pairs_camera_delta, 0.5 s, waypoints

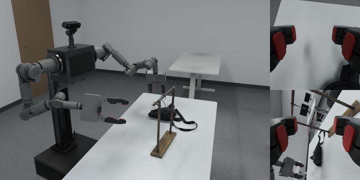R -66 148 1598, 98 14 12, -14 99 0, 106. L 221 7 2354, 13 58 81, 96 12 -24, 106. Base. Camera 953, 0 -94 -34

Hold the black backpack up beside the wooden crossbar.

R: position x=+0 y=+0 z=+0 rotation rx=-0.1 ry=+0.0 rz=+0.0 | L: position x=+0 y=+0 z=+0 | base forward=+23 left=-5 turn_left=-1.0
